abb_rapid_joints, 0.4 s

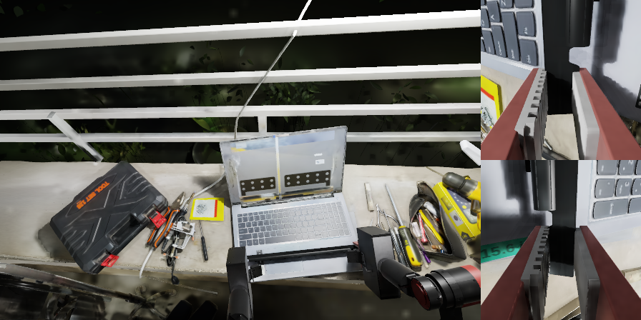R joints 125 -94 -105 -92 3 99 -83, 458 -181 52, 46 9 -88, 87 16 47, 12. L joints -81 -115 148 -104 55 96 41, 399 141 48, 59 12 -80, -78 -15 -60, 12. Camera 255 42 844, 51 15 -85, 10 -99 -11
T_ROB_R: MoveAbsJ [125.3,-93.7,-104.9,-92.4,3.4,99.5,-83.4], vmax, fine, tool0;
T_ROB_R: g_MoveTo 12.0;
T_ROB_L: MoveAbsJ [-80.6,-115.2,148.4,-103.6,55.4,95.7,41.4], vmax, fine, tool0;
T_ROB_L: g_MoveTo 12.0;

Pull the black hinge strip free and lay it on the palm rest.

T_ROB_R: MoveAbsJ [124.3,-93.3,-105.2,-92.7,3.4,98.4,-83.3], vmax, fine, tool0;
T_ROB_R: g_MoveTo 0.0;
T_ROB_L: MoveAbsJ [-80.0,-114.9,148.5,-103.3,55.7,95.1,40.7], vmax, fine, tool0;
T_ROB_L: g_MoveTo 0.0;
